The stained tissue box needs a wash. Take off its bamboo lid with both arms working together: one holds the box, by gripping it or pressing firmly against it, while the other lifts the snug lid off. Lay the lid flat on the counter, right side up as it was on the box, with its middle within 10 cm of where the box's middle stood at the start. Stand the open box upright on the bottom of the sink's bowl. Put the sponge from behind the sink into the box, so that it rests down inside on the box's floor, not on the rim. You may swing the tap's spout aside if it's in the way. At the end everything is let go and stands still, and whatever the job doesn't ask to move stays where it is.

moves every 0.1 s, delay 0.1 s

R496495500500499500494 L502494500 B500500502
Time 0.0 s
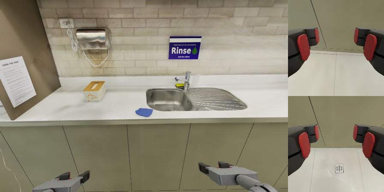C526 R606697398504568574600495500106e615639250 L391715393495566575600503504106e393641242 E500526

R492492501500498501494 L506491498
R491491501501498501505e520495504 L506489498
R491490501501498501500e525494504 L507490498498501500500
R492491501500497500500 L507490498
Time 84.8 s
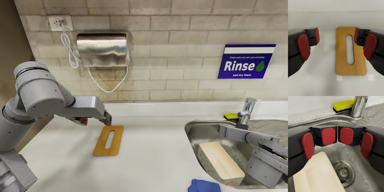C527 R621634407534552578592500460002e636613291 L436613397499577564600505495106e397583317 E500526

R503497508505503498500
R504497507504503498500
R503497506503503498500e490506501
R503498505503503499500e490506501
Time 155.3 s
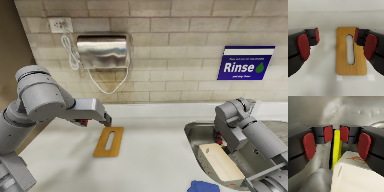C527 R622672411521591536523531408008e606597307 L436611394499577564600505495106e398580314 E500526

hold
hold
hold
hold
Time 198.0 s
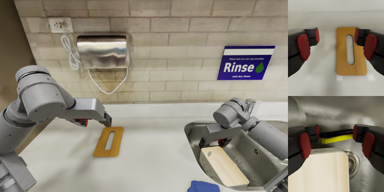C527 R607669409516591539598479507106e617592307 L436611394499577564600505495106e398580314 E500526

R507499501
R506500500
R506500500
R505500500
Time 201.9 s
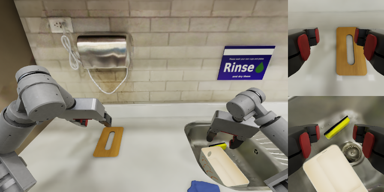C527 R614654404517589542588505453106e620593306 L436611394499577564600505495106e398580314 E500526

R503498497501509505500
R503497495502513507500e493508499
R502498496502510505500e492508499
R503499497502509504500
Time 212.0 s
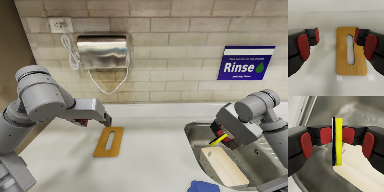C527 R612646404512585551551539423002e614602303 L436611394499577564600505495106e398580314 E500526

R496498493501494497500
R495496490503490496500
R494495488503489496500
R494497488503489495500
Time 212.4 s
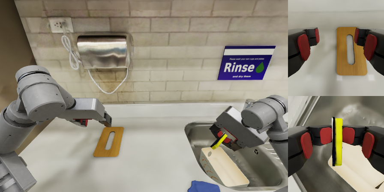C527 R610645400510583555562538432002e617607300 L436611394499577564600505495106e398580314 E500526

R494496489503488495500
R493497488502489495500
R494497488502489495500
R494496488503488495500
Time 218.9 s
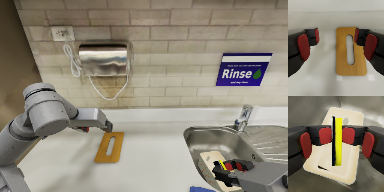C527 R594666369470567568592500540002e669593237 L434623394499577564600505495106e393589311 E500526

hold
hold
hold
hold
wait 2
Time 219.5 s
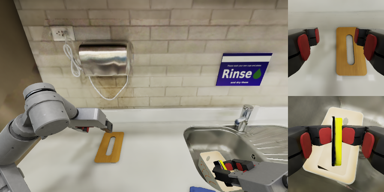C527 R594666369470567568592500540002e669593237 L434623394499577564600505495106e393589311 E500526

R500500500500500500514
R501501500500500500514
R501502500500500500511
R501502500500500500505
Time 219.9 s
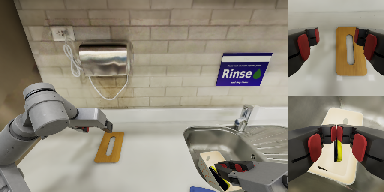C527 R594666369470567568592500540013e669593237 L434623394499577564600505495106e393589311 E500526

R500502500500500500512
R500502500500500500512
R500502500500500500506e502495502
R500502500500500500507e502494502
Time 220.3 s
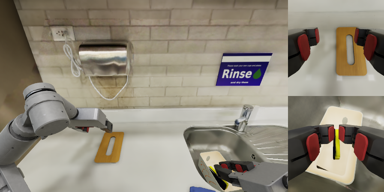C527 R594667369470567568592500539020e669592237 L434623394499577564600505495106e393589311 E500526

R499502499500500500530
R500501500500500500522
R500500500500500500506
R500499500500500500506
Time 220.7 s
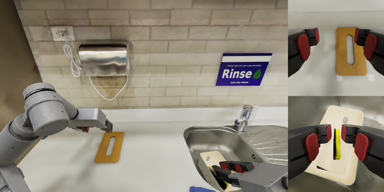C527 R594668369471567569592500539043e669592237 L434623394499577564600505495106e393589311 E500526

R500498500
R500498500500500499506
R500493500500500500513
R500487501500500500507
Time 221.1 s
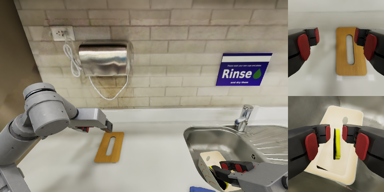C527 R594667369471567568592500539047e669591238 L434623394499577564600505495106e393589311 E500526

R500487501
R499487501500500500505
R499487500500500500510
R500486500e503491503
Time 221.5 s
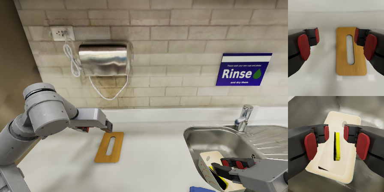C527 R594662370471567568592500539054e670590239 L434623394499577564600505495106e393589311 E500526

R500492500e502494502
R500492501499500500519
R500488501498500499524
R499485501
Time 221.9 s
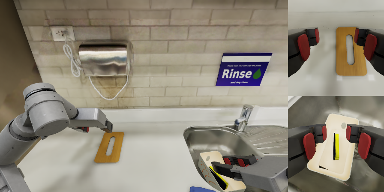C527 R595658370471568568592499539067e670589240 L434623394499577564600505495106e393589311 E500526

R498485502499500500507
R499485502498500500500e488531519 Le502501501
R499491500e485539517 Le502504502
R497491499499500500523e493520518 L501503500
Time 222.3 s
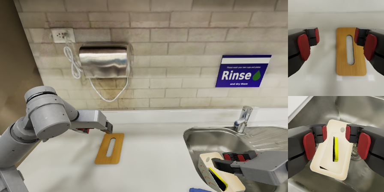C526 R598655372471569567592499540064e670600246 L437626395499577564600505496106e396593311 E500526

R498488501498500499525e500505521 L500503500
R499486502e503497523
R499485502499500500500e506493519
R500486501498500499500e506491520
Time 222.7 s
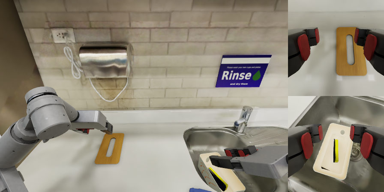C526 R597650373472570565592499540088e667604252 L437627395499577564600505496106e396593311 E500526

R500488501e505491518
R500486503499500500524
R500486502498500500520e504492518
R500486501499500499505e503491519
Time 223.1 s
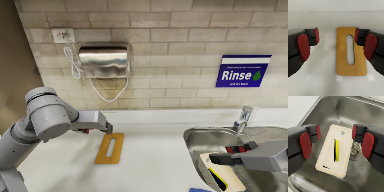C526 R597645373473572563592500540105e667600259 L437627395499577564600505496106e396593311 E500526

R500485502499500499500
R500485502e501492521
R499489500498500500500
R499494501e502496511
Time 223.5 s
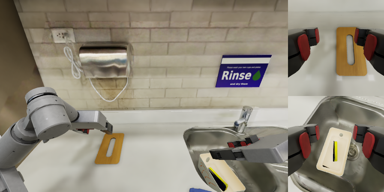C526 R598639374474574562592499540106e667597264 L437627395499577564600505496106e396593311 E500526

hold
hold
hold
hold
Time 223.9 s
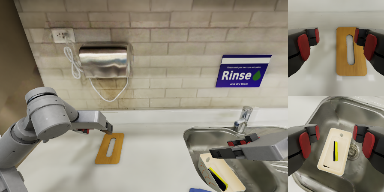C526 R597638374474574562592499540106e667596266 L437627395499577564600505496106e396593311 E500526

hold
hold
hold
hold
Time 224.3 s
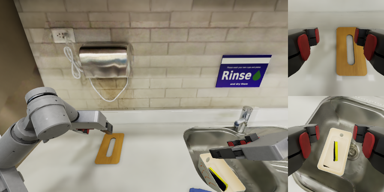C526 R597638374474574562592500540106e667596266 L437627395499577564600505496106e396593311 E500526

hold
hold
hold
hold
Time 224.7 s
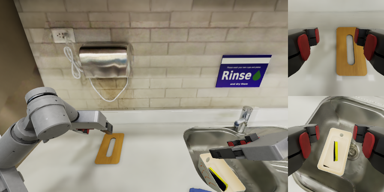C526 R597638374474574562592500540106e667596266 L437627395499577564600505496106e396593311 E500526

hold
hold
hold
hold
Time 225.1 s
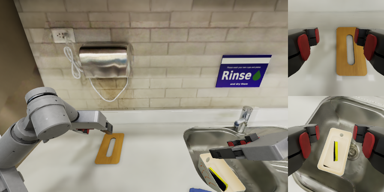C526 R597638374474574562592500540106e667596266 L437627395499577564600505496106e396593311 E500526

done
